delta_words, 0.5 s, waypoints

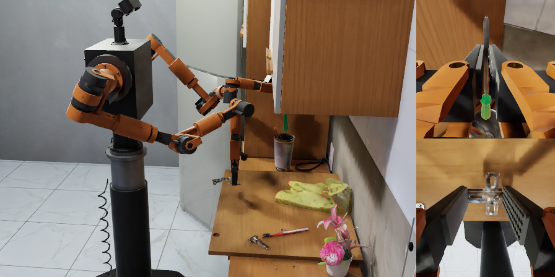R 112 851 1823, 1 100 0, -10 1 -100, 37. L 335 535 2097, 75 26 61, 63 0 -77, 5. Camera 932, 0 34 94, 100 0 0

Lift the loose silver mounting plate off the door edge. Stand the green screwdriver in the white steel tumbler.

R right 2 down 34 away 1 tipaway 0 close 10 L right 14 down 59 away 12 tipnear 3 cw 1 tipleft 4 close 5
